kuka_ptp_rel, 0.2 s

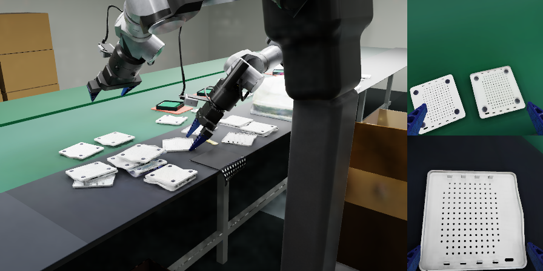R joints -52 -11 82 -89 -7 62 -35, 321 144 16, 49 42 -76, 72 -69 8, 103. L joints -41 79 -54 -106 31 33 30, 518 307 172, 75 -13 -64, -17 -99 1, 102. Camera -445 1022 454, 59 -73 -34, -78 -63 0

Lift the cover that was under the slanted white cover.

R: PTP_REL {A1 -1.00, A2 -1.77, A3 -0.04, A4 0.14, A5 -2.93, A6 -3.47, A7 -0.02}
R: GRIP(103.4)
L: GRIP(103.4)
